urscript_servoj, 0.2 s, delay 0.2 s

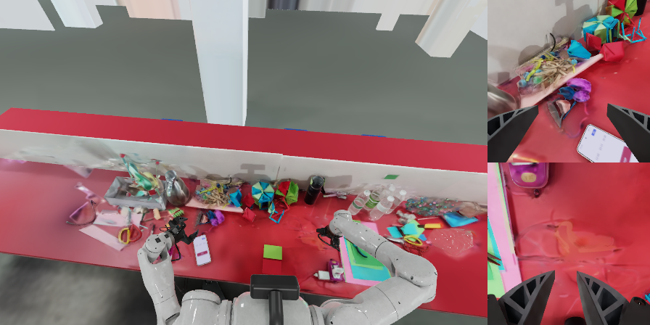R joints 16 -24 -46 -94 -47 -41 33, 434 -365 133, 17 -1 -98, 7 100 0, 26. L joints 98 -67 -128 -110 18 26 -80, 413 365 225, 70 -38 -61, -61 -77 -22, 90. Camera -61 77 1279, 66 2 -75, 4 -100 1
servoj([0.2760, -0.4151, -0.7972, -1.6445, -0.8193, -0.7158, 0.5784]) # right
rq_move(181) # right
servoj([1.7103, -1.1643, -2.2331, -1.9285, 0.3187, 0.4523, -1.3952]) # left
rq_move(0) # left

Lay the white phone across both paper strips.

rq_move(179) # right
servoj([1.5413, -1.0266, -1.8840, -1.8597, 0.4032, 0.2149, -1.3578]) # left
